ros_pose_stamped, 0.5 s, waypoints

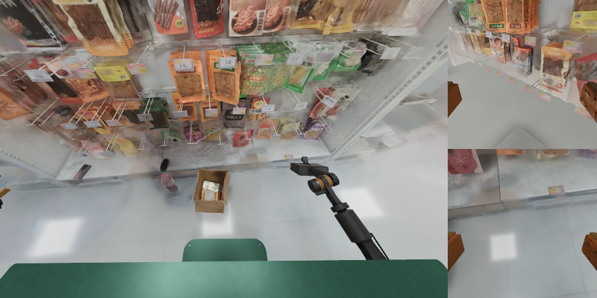R 582 -427 577, 67 -1 -75, -4 -100 -2, 72. L 334 683 907, 81 -58 9, 58 81 1, 72. Base. Head 0 54. Camera 148 1 1340, 59 0 -81, -1 -100 0
right_pose: {position: {x: 0.5824, y: -0.4274, z: 0.5773}, orientation: {x: -0.934, y: 0.022, z: -0.357, w: 0.003}}
right_gripper: {position: 0.0718}
left_pose: {position: {x: 0.3336, y: 0.6826, z: 0.9072}, orientation: {x: 0.209, y: 0.640, z: -0.222, w: 0.705}}
left_gripper: {position: 0.0718}
base: {forward: 0.0000, left: 0.0000, turn_left: 0.000}
head: {pan: 0.000, tilt: 0.949}

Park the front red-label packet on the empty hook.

right_pose: {position: {x: 0.5824, y: -0.4274, z: 0.5776}, orientation: {x: -0.934, y: 0.023, z: -0.357, w: 0.003}}
left_pose: {position: {x: 0.3336, y: 0.6826, z: 0.9072}, orientation: {x: 0.210, y: 0.639, z: -0.221, w: 0.706}}
base: {forward: 0.0040, left: 0.0020, turn_left: -0.048}
